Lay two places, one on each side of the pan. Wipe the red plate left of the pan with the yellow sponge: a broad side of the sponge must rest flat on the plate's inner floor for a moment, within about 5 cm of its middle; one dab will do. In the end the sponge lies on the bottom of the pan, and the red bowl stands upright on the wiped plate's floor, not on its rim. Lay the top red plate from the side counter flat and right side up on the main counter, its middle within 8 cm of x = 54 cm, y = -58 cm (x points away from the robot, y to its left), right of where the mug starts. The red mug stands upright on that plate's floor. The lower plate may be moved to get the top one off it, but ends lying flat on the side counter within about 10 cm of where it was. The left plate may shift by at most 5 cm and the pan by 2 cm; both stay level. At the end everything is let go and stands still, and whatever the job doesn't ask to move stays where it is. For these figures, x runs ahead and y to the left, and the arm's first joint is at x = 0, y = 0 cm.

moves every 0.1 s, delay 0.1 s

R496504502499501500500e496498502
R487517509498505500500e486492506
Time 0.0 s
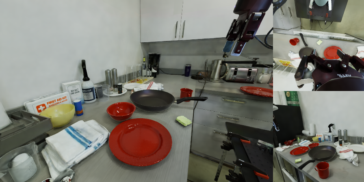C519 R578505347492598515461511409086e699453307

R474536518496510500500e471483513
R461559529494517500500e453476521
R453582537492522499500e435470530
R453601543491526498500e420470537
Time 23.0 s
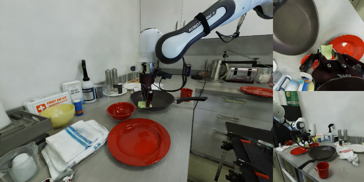C519 R511566379498600500522501402045e621457351

R520491539499492498490
R519492540499492498490
R518496539500492499490
R516499539500492499490
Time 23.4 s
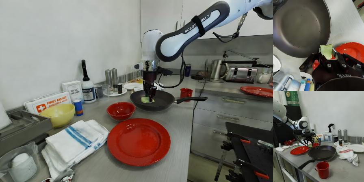C519 R516566392499600500530501404045e623457354

R515505538499491499490
R512510538499491499490
R510515538499491499490
R508519537499491499490
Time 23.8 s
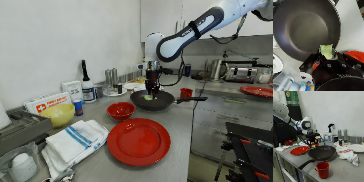C519 R522568404499600500538500407045e624458358

R506523536500491500490
R505525534501491500490
R501519525501493501490
R500517523502494501490
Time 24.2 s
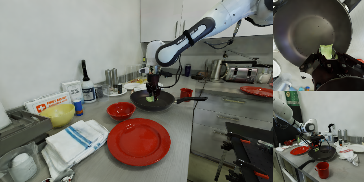C519 R525575413500600498545498411045e622462363

R500514521503494501490
R500512520503494500490
R501510518503495500490
R499510514503497500490
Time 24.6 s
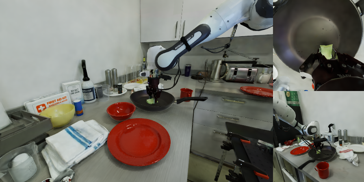C519 R526581418500600497550498413045e621465366

R498509511503498501490
R497508508503498500490
R498507507503498500490
R498506507503499500490
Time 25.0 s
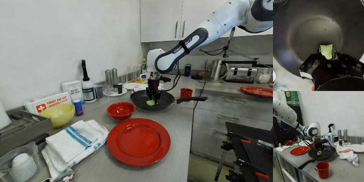C519 R526585419500600497551498414045e620467368

R498505507503499500490
R498503507503499500524
R498501507503499500524
R498500507503499500524
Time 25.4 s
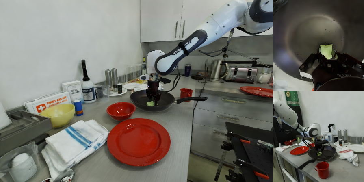C519 R526586419500600497551497414048e620468369

R498498506503499500517
R498497507503499500508
R499497505
R499497504
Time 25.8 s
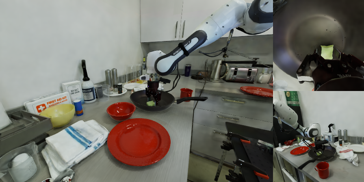C519 R526587420500600498551498414069e619468369

R499498504
R499498504
R499498503
R500498502
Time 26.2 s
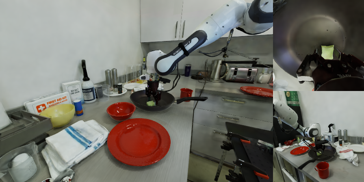C519 R526586421500600499552499414069e619468369

R500499500
hold
hold
hold
hold
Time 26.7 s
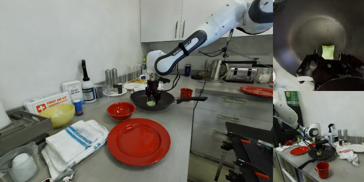C519 R526586421500600499552499415069e619468369

hold
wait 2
R499480497501501501500
R497462495
R491455485503501502490
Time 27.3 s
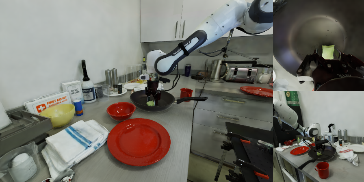C519 R525585421499600500552500415069e619467368

R488455473504501502490
R486465461505500502484
R486475454505500501492
R487482453506500502486
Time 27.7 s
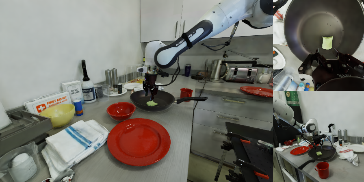C519 R518573416495600506552507415053e621463363

R486485455506500503493
R485487457507501504487
R485488458507501504493
R484491458506501503493
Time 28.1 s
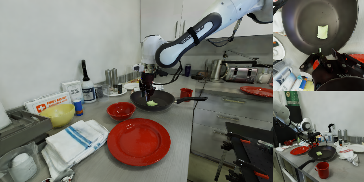C519 R511568403492599512551515415040e620460356

R484494458506500503500
R483497459506500503500
R483500460506501504500
R482503460506501504500
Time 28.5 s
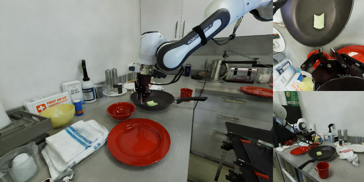C519 R503566391488598519551522417036e618459351

R482505462507501504500
R488505474505501503500
R488506477504501502500
R489507481504501502500
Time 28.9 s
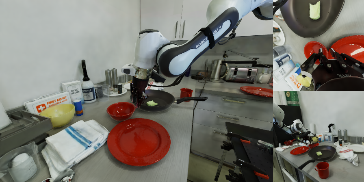C519 R497566379484596525550529418036e616459347

R488507483504501502500
R490507487503500502500
R490506488
R490505491502501502500
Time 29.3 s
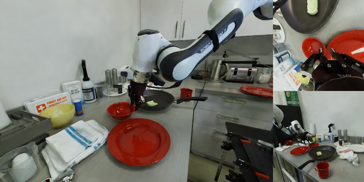C519 R494567373483594529549533420036e615459345

R490505493
R490505493
R491505493501500501500
R491505494
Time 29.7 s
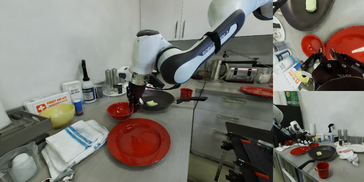C519 R493568370481594530548535420036e614460344

R491504495502500501500
R491504495
R493504497
R494504499
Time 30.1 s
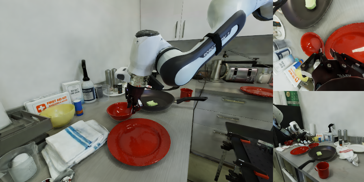C519 R491568368480593531548537421036e613460343

R496504501
R497504503
R497504503
R497503502
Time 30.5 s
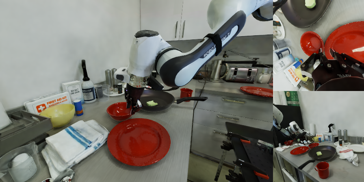C519 R490568367480593532548537421036e612461343

R497503501
R498502501
hold
hold
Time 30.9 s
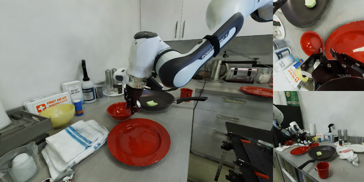C519 R490569368480593532548537421036e611462343

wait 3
R498510503
R495521507
R492531510
R488538512
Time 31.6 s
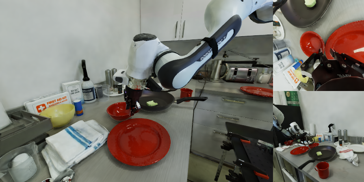C519 R489571369481593532548537421036e610463344

R487533510
R488525507
R490514504500500501465
R493505501500500502465
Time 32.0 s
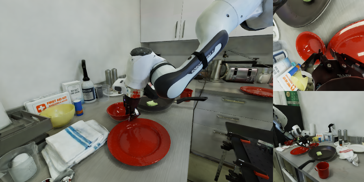C519 R488581372482593532548537420034e605468346

R494501500500500502468
R496500499500500502478
R498500499500500501488
R499501499500500501492
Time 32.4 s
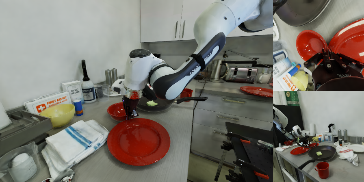C519 R486582372481593532548537420008e604469346

R499500499500500501492
R499500499500500501492
R499499499
R499498499
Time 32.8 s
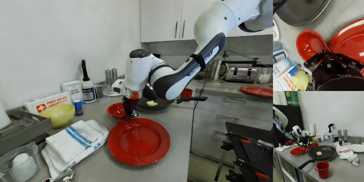C519 R486582372481593533547538420008e604469346

R499493499
R499487499
R499471499
R500455499
R502459499
R507468498
R510481497498499497492
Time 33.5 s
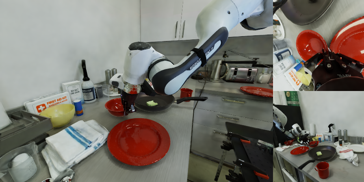C519 R484574373478591534545540421008e606467345

R511490497498498496492
R511494497498498496492
R511494497498498496492
R509494498498498497492
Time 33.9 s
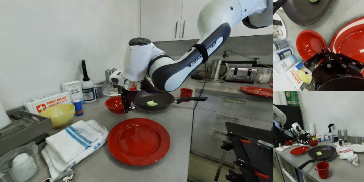C519 R484572372479592534546540421008e607466345

R508494499
R506496500
R504498500
R502500499
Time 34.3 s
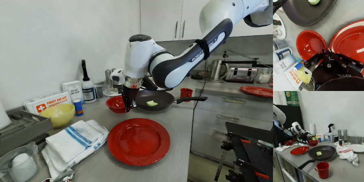C519 R486570372480593532548538421008e608465345

hold
hold
hold
hold
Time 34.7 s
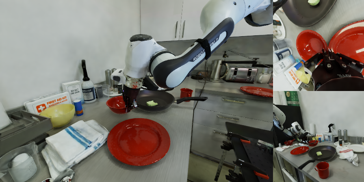C519 R487570372480593532548537421008e609464344

hold
R498500501
R498500501
R498500501
R498500501
R498500501
R498500501
R498500501
R498500501
R498500500
R504498489
R510497478
R517495466
R523493458
R528492456
R530492457
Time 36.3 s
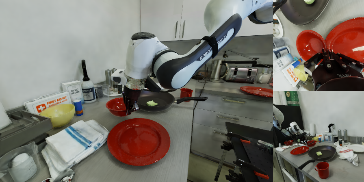C519 R488570364480593531549537421008e610462342

R532493459
R532494461
R532499462
R531503462
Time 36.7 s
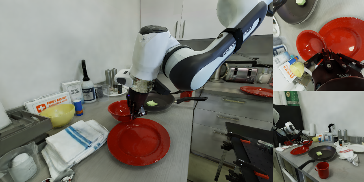C519 R494568351480593530549536421008e615458338

R530508463
R528511464
R527514465
R525515466502501502492
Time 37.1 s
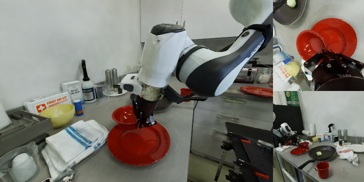C519 R502571339482594530549535420008e618455334

R524515466502500502492
R523515467502500502492
R517515477502500503492
R511516488502500503492
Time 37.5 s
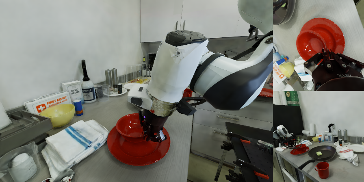C519 R508576329483594530549535420008e618455332

R506513497502500503492
R503512501502500503492
R501509501502500502528
R499508500501499502528
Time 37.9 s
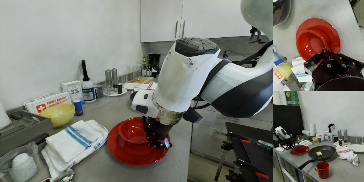C519 R510579327482593531548536420009e618455331

R499506500501499502527
R499505500501499502517
R499504500501499502508
R499502500
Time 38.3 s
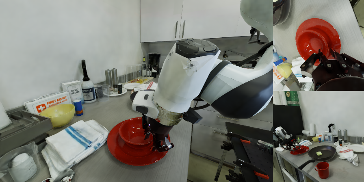C519 R510579327482593531548536420036e618455331

R500496499
R501491499
R502472499
R502454498
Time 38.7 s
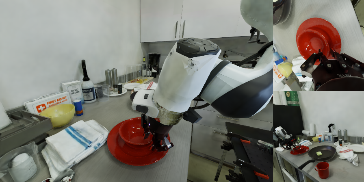C519 R509578327481593532548537420036e619454331

R504440498
R508432498
R510431499
R510433500501499497500
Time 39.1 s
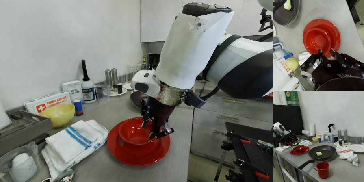C519 R508563326478592531546538420036e626450329

R510435500501499497489
R509437500500499497489
R509457500500499496492
R508476500500499496500
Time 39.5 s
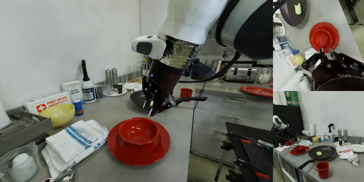C519 R509543326477592532546539420025e635446327

R507494500500499496500
R506503500500499496500
R505504500500499496500
R505504499499499496500
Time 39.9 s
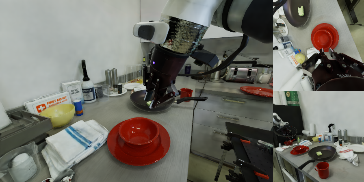C519 R509538326478592533546540420025e637445326

R503504499499499497500
R501502499
hold
hold
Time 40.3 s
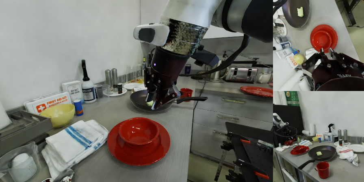C519 R511539326480593532548538421025e637445327

hold
hold
hold
hold
